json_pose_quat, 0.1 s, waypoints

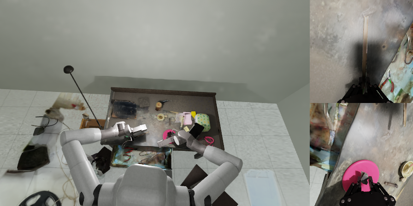R 403 -152 44, 27 22 -94, 85 39 34, 19. L 383 141 34, 6 -16 -98, -92 -39 0, 9. Camera 56 -24 1249, 48 0 -88, 5 -100 2
{"right": {"position": [0.403, -0.152, 0.044], "rotation": [0.057, 0.525, 0.832, 0.168], "gripper": 0.019}, "left": {"position": [0.383, 0.141, 0.034], "rotation": [0.050, 0.831, -0.550, 0.071], "gripper": 0.009}}

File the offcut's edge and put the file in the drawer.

{"right": {"position": [0.387, -0.145, 0.045], "rotation": [0.054, 0.557, 0.803, 0.204], "gripper": 0.000}, "left": {"position": [0.362, 0.138, 0.031], "rotation": [0.066, 0.824, -0.556, 0.088], "gripper": 0.000}}
